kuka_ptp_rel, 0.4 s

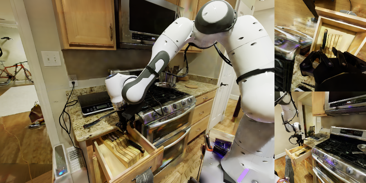R joints -21 32 38 -117 -36 126 42, 524 112 15, -15 -21 -97, 2 98 -22, 46. Camera 151 541 450, 56 -76 -32, -80 -60 1

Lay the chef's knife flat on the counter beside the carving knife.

PTP_REL {A1 0.52, A2 0.88, A3 -0.75, A4 0.06, A5 -0.72, A6 0.70, A7 0.47}
GRIP(45.1)
